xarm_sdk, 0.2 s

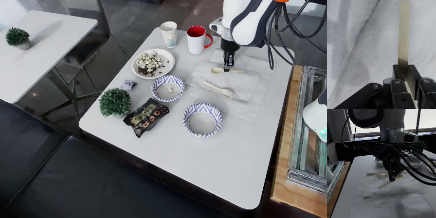R 377 -119 50, 1 0 -100, -35 94 -1, 12. Camera 273 516 669, 36 -45 -82, -89 -43 -15
arm.set_servo_cartesian([376.9, -118.8, 50.1, -179.6, 0.2, -159.4])
arm.set_gripper_position(120)

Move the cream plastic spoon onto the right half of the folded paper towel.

arm.set_servo_cartesian([379.6, -134.9, 45.2, -179.9, -0.1, -166.8])
arm.set_gripper_position(0)
